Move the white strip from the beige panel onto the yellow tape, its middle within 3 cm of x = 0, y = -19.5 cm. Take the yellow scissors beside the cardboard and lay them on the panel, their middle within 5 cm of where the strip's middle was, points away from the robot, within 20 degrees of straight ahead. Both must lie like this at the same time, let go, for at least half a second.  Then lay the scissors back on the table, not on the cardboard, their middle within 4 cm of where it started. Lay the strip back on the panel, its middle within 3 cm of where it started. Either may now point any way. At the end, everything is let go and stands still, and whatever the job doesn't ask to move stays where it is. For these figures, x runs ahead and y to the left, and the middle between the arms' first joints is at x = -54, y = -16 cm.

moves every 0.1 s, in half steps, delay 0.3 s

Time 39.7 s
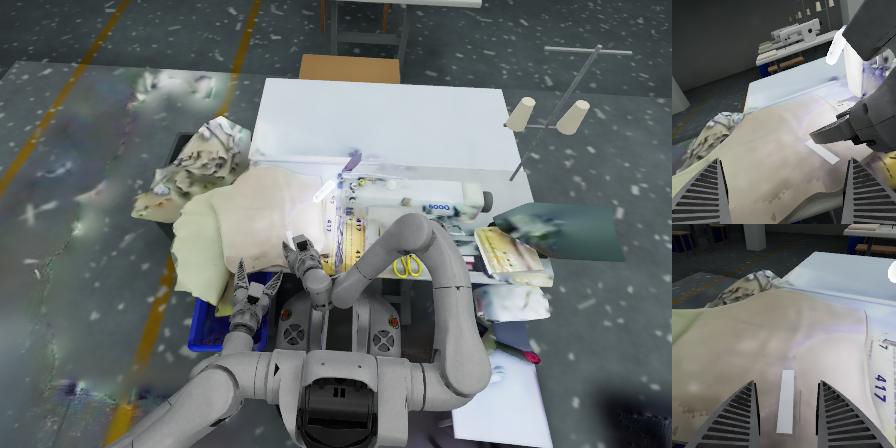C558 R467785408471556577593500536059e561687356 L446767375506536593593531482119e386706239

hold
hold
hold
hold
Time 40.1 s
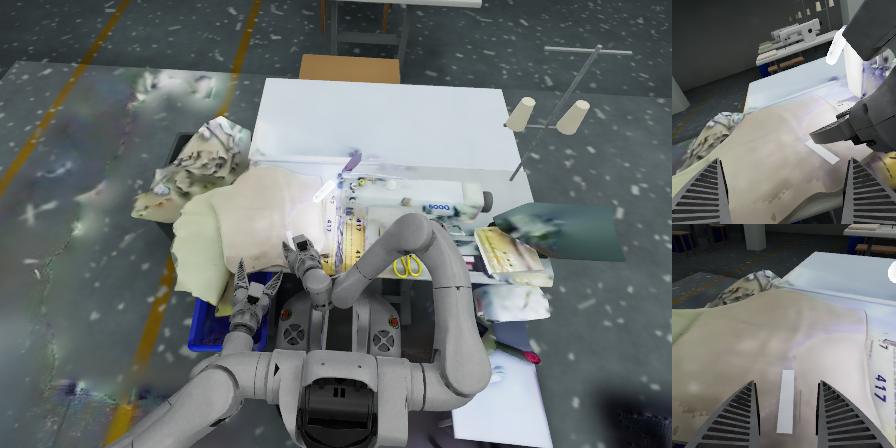C558 R467785408471556577593500536059e561687356 L446767375506536593593531482119e386706239

hold
hold
hold
hold
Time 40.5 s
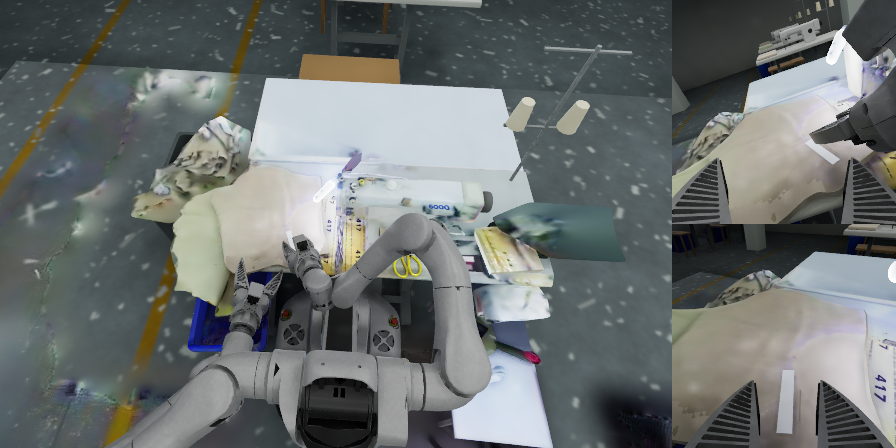C558 R467785408471556577593500536059e561687356 L446767375506536593593531482119e386706239

done
